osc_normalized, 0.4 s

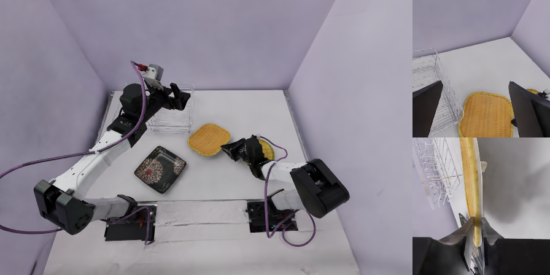R 292 -119 73, 75 45 -49, -36 -34 -87, 10. L 381 82 362, 83 -56 -5, -53 -81 26, 88. Camera -123 1 852, 52 -3 -85, -3 -100 2

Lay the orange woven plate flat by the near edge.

[0.001, 0.002, -0.001, 0.000, 0.000, 0.000, 1.00, 0.000, 0.000, 0.000, 0.000, 0.000, 0.000, -1.00]
